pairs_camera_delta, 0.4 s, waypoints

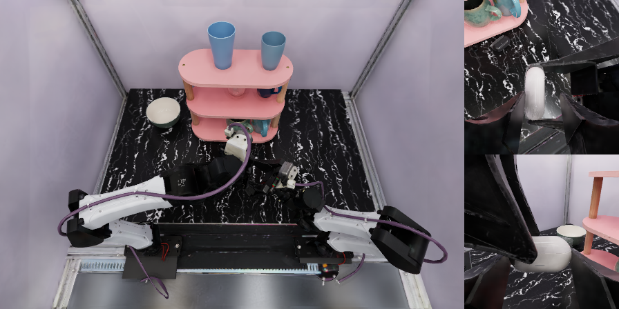R 41 43 775, -78 -62 -11, 52 -74 43, 68. L 35 36 748, 51 -40 77, 85 38 -36, 43. Camera 973, -1 -50 -87

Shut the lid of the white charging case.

R: position x=-1 y=+3 z=-4 rotation rx=+1.0 ry=-0.8 rz=-1.4 grip=-41 | L: position x=-6 y=-15 z=-14 rotation rx=-0.6 ry=+0.4 rz=-1.6 grip=+1
